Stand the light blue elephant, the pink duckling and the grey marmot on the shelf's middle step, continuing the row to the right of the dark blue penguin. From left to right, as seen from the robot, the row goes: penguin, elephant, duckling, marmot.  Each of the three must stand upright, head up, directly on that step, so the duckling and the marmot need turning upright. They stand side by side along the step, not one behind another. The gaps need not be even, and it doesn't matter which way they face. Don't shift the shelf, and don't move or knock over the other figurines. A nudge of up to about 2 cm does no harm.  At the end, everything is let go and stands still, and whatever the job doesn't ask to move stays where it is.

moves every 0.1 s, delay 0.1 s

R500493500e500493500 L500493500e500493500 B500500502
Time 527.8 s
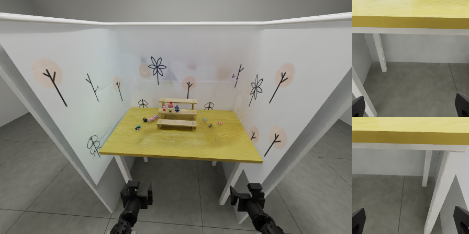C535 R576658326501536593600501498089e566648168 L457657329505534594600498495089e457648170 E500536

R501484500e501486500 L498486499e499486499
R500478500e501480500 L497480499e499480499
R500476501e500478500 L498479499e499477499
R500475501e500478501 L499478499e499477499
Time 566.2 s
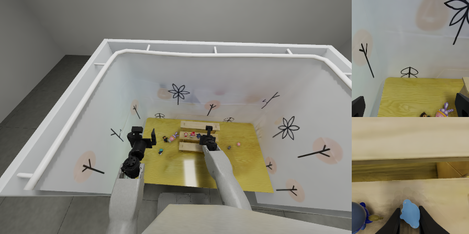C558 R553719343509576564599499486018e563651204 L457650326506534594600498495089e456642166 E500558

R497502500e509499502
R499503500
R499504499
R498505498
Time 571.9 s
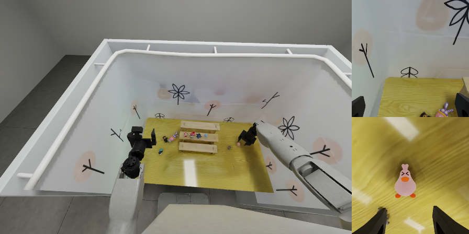C558 R626735336489599488571500430046e623625251 L457650326506534594600498495089e456642166 E500558

R498506501
R495507502
R496507502
R497506502
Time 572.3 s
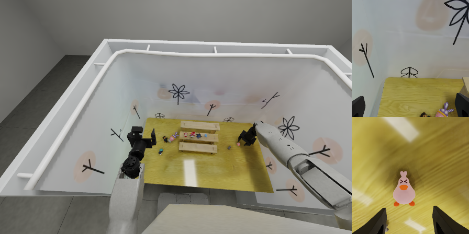C558 R626737337489599488571500430046e621625253 L457650326506534594600498495089e456642166 E500558

R498506502500498500500
R498506502
R498506501
R497507501
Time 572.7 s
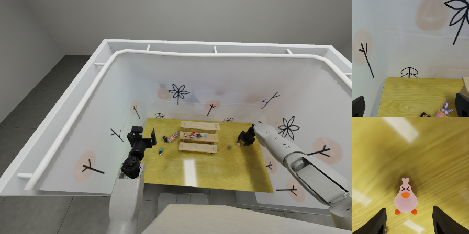C558 R626740338489599489572500431046e618625255 L457650326506534594600498495089e456642166 E500558

R497506500
R497506499
R497507499
R498507499
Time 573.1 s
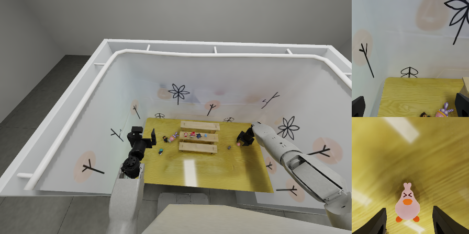C558 R626742338489599489572500431046e616625258 L457650326506534594600498495089e456642166 E500558

R497507498e496497507
R496507499e496497507
R499504501
R501501502
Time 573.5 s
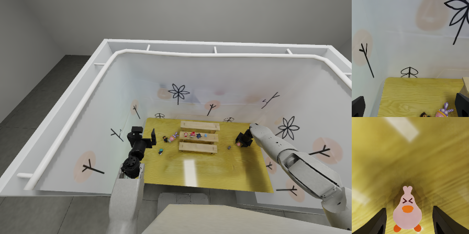C558 R625746337489599488572500431046e614625260 L457650326506534594600498495089e456642166 E500558

R499502501
R499504499
R498504499
R497503500
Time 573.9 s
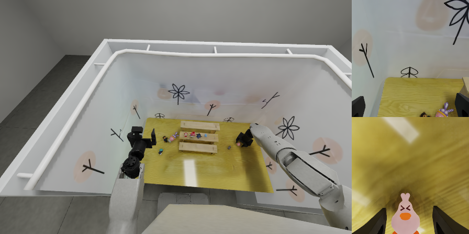C558 R626747337489599488572500431046e612625261 L457650326506534594600498495089e456642166 E500558

R497503500
R498503500
R498503499
R498504499
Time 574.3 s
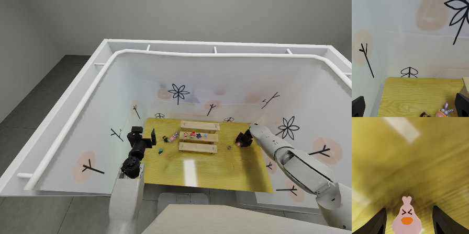C558 R626747338489599488572500431046e611625263 L457650326506534594600498495089e456642166 E500558

R497505499
R500500500
R500500500500500500500
R501500498
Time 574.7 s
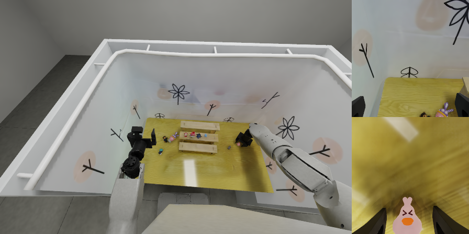C558 R625747338489599488573500431046e610625264 L457650326506534594600498495089e456642166 E500558

R500500497
R501498496500500499495
R498496496500500499495
R499498495500500499492
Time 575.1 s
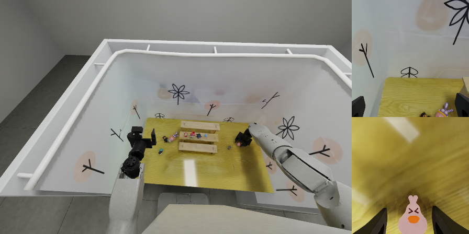C558 R623746339488599489573501432041e610625263 L457650326506534594600498495089e456642166 E500558

R504500495499500499492
R505501496499500499492
R502500498500500500492
R500500498500500500492
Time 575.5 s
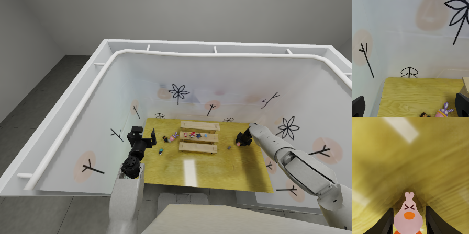C558 R624746338489599488573499431029e612625261 L457650326506534594600498495089e456642166 E500558

R500501497500500500492
R501500498500500500492
R501500498500500500495
R501500499500500500495
